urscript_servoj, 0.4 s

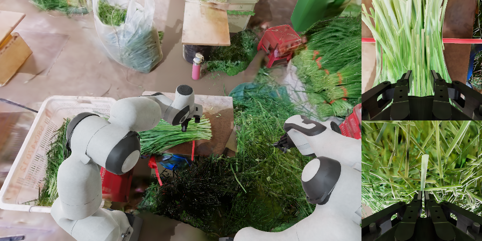R joints -32 27 13 -120 27 143 18, 564 -441 82, 13 35 -93, -96 27 -3, 4. L joints -19 25 -4 -116 2 141 14, 555 74 112, 0 -1 -100, -99 -13 0, 32. Camera 12 -28 1130, 49 11 -86, 21 -98 -1
servoj([-0.5552, 0.4778, 0.2322, -2.0923, 0.4763, 2.5030, 0.3105]) # right
rq_move(244) # right
servoj([-0.3337, 0.4431, -0.0612, -2.0231, 0.0351, 2.4605, 0.2425]) # left
rq_move(160) # left

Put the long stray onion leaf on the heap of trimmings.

servoj([-0.5552, 0.4779, 0.2322, -2.0923, 0.4742, 2.5030, 0.3172]) # right
rq_move(247) # right
servoj([-0.3337, 0.4431, -0.0612, -2.0229, 0.0349, 2.4592, 0.2425]) # left
rq_move(156) # left
